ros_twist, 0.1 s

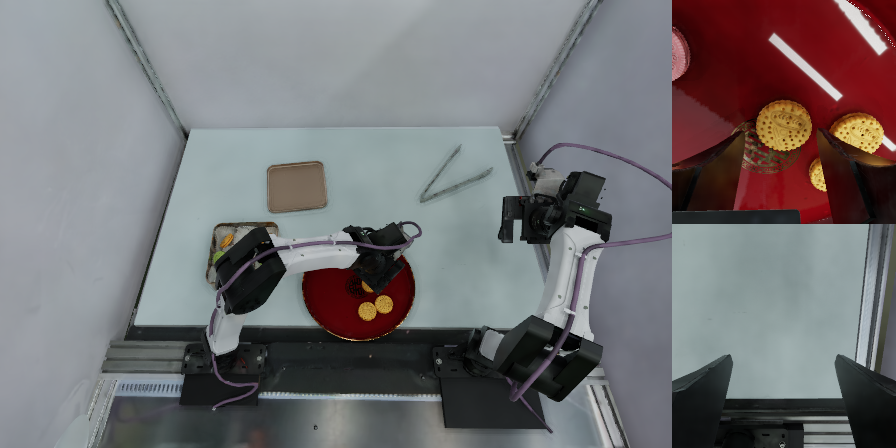R 254 -399 201, 56 0 -83, 1 -100 0, 85. L 206 -60 35, 22 -26 -94, -73 -68 2, 60. Camera -169 6 959, 51 3 -86, 2 -100 -2

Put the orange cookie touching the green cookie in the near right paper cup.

right_twist: {linear: {x: 0.000, y: 0.000, z: 0.000}, angular: {x: 0.00, y: 0.00, z: 0.00}}
right_gripper: {position: 0.085}
left_twist: {linear: {x: 0.000, y: -0.001, z: -0.020}, angular: {x: 0.00, y: 0.00, z: 0.00}}
left_gripper: {position: 0.061}
